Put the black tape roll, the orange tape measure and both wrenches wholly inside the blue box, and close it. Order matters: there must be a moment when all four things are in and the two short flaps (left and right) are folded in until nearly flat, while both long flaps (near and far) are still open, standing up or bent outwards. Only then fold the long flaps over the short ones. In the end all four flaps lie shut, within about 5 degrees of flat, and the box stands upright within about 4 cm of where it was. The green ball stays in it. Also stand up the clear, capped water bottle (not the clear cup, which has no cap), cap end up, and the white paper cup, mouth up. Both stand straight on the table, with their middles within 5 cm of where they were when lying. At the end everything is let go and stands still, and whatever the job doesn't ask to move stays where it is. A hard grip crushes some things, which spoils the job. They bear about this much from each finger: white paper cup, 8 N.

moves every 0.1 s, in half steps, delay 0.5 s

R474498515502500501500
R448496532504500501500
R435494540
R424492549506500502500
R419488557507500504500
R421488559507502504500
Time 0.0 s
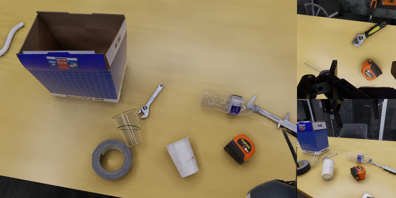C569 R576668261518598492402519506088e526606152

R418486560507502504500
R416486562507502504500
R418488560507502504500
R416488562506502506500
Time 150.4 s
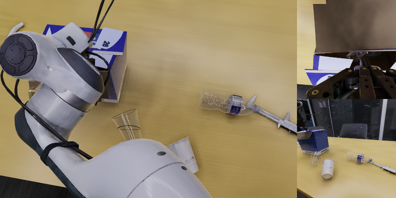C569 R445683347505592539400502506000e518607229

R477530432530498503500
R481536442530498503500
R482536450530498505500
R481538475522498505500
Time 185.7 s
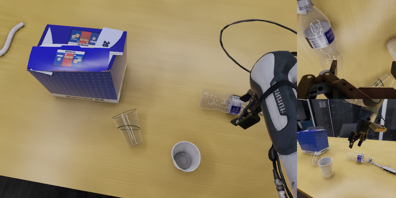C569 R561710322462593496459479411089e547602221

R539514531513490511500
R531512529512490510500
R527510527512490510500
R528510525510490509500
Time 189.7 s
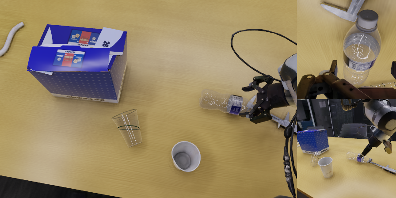C569 R569731336443581510480498402089e559615239

R491532503
R491532503
R491532503
R493526502
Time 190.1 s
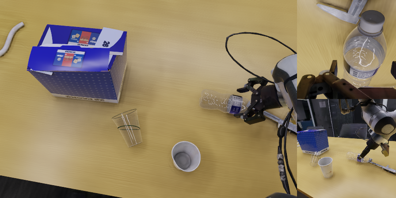C569 R566735336443581511480499402089e559616240

R496522501
R499518502
R500516500
R502516501
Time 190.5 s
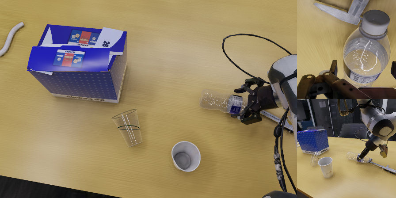C569 R565737337443581511480499402089e559617241

R500514500
R498508499
R500504500
hold
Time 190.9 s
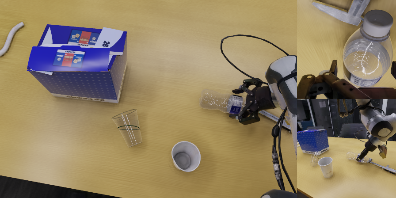C569 R564739337443581511480499402089e559617241

hold
hold
hold
hold
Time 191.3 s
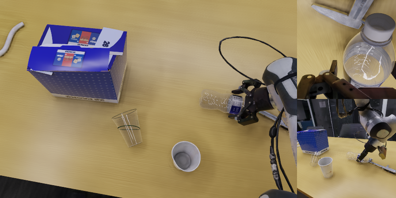C569 R564741337444582512479500402089e559617242

hold
R503498499500500500460
R501498498500498500460
R500498500500498500460
R498498499500500500460
R498498499500500500460
R498500499498500499460
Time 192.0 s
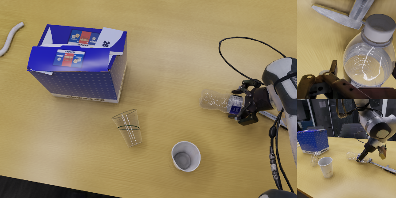C569 R564741337445582512479500402087e559617242

R498500499498500499460
R498500499498500499460
hold
hold
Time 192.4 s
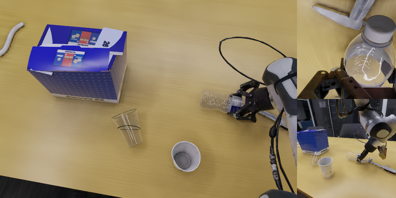C569 R564741337445582512479501402063e559617242

hold
hold
hold
hold
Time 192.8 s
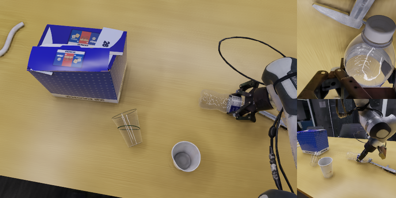C569 R564741337445582512480501402063e558617242

hold
hold
hold
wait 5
R503468499498498493490
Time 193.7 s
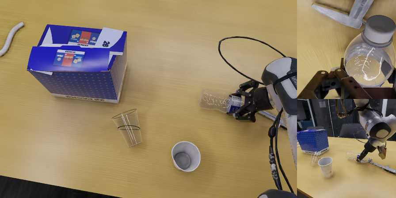C569 R564741337445583512479500402063e558617241

R503436499496498486490
R500424500494500471490
R496420499494500460490
R494432498493500454490
R494446494493502450490
R495460490493502448490
R499468489493502448490
R501472490493502450490
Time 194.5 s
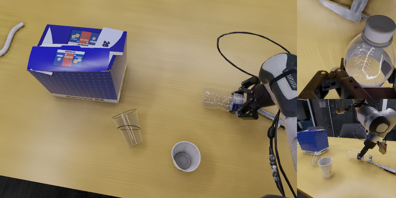C569 R565736337450586509480499402063e556615240

R501472490495502450490
R502472492495502450490
R502474492495500450490
R500474494495500450490
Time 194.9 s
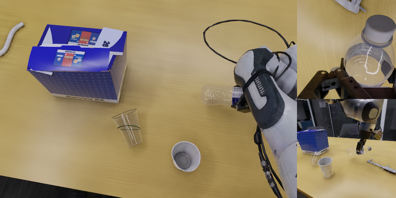C569 R564725338477597503481498402063e548609234

R499476489492500451490
R499478489490502451490
R502478492490502451490
R503480499490500451490
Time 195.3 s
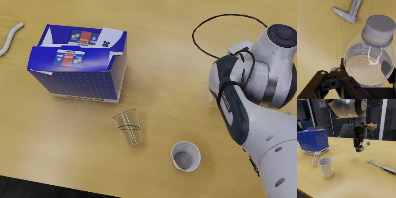C569 R565720338505600497480498402063e542607232

R503484503490500451490
R504492508488500450490
R503498509488500450490
R505506512488500450490
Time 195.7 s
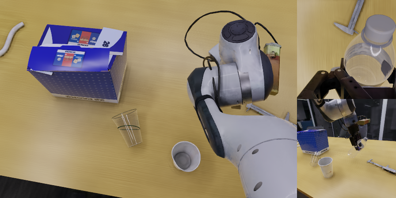C569 R565717337532595493480500402063e538606232

R504510514489500448490
R502520513490502453490
R500528513490502457490
R500526513492500472490
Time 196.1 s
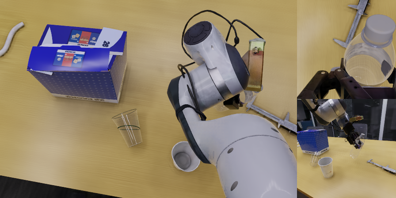C569 R566713335553584490480500402063e534607233

R500526513494500486490
R501524511495500494490
R500522508
R498524506
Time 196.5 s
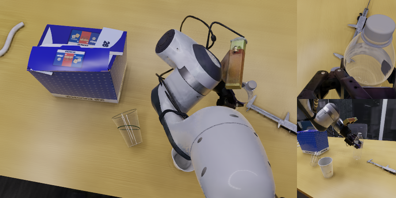C569 R567713335575565485480501402063e527612239

R494528505
R494526505
R494522506
R494518506
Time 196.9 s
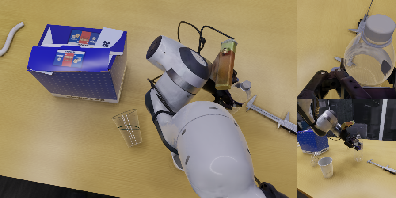C569 R568716336581557484480501402063e524616244

R494516506
R494516506
R494516506
R494514506
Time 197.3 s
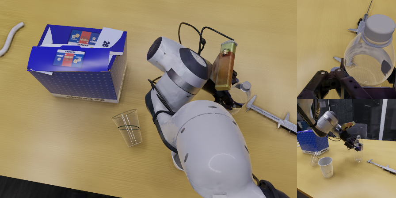C569 R568717336581556483479500402063e524617245

R494512505
R494508505
R495504503
R496502501
R496502499
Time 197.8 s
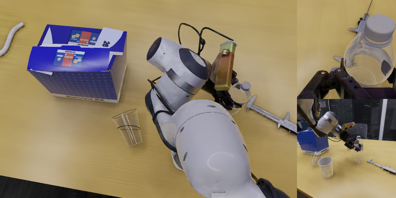C569 R568718336581556483479500402063e524618245

hold
hold
hold
hold
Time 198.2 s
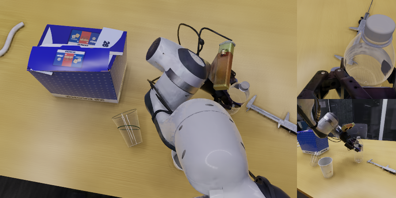C569 R568719337581556483480500402063e523618246

hold
R501502498499500502526
R501502496499500502526
R499500496500500500526
R499500496500502500519
R499500496500502500510
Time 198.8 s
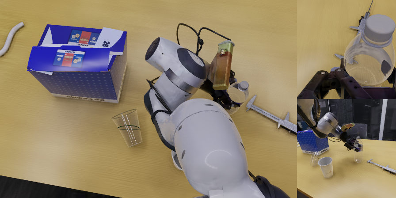C569 R567719337581556483480500402063e523618246

R499500496
R499500496
R499500496
R499500496
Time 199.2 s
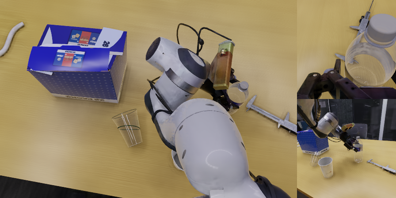C569 R567719337581556484480500402083e524618246

hold
hold
hold
hold
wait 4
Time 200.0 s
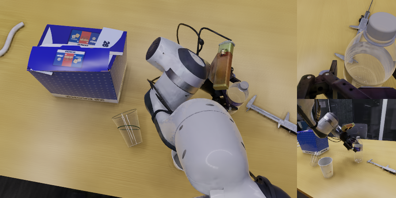C569 R567719337581557483480499402089e524618246

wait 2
R473478506
R446458510
R421432519
R406416525
R408402528
R416398526
R427394525
R433394525
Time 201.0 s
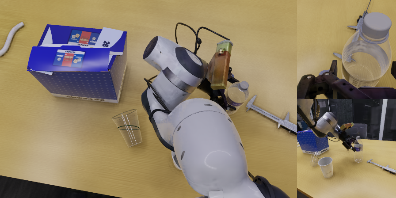C569 R566718336581556482479499402089e523618246

R454426521
R474458517
R489484513
R499498510
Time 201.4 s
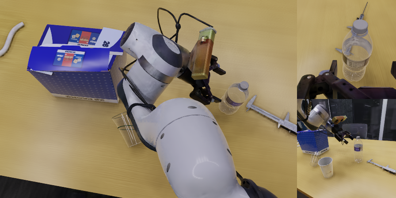C569 R550703339581556483479501402089e519617244

R499500510
R498500512
R498500512
R499500510
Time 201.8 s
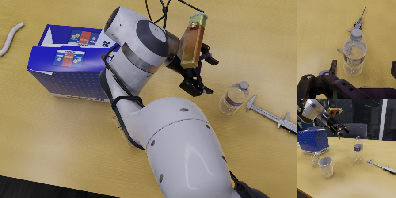C569 R543692340581557483479501402089e518616242

R502502507
R503502505
hold
hold
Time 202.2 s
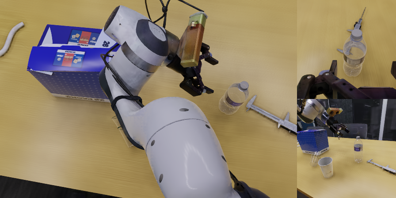C569 R543692341581557483479500402089e518617243

hold
hold
hold
hold
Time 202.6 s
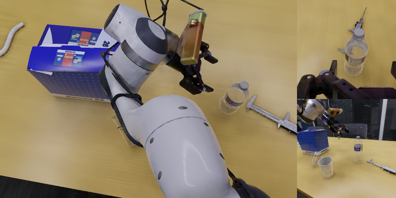C569 R543692342581557483480499402089e517618244

hold
hold
hold
hold
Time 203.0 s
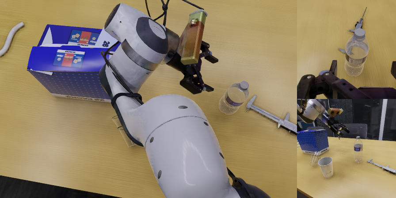C569 R543692342581557483479499402089e517618244

hold
hold
hold
hold
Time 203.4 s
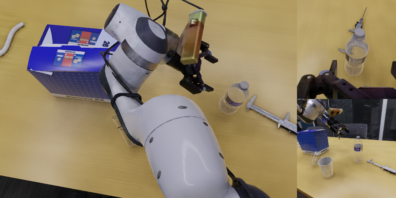C569 R543692342581556483479500402089e517618244

hold
hold
hold
hold
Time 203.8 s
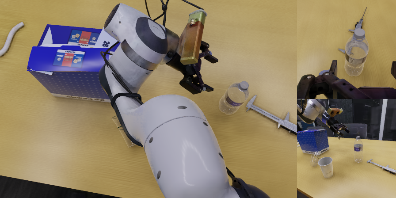C569 R543692342581556483479500402089e517618244

done
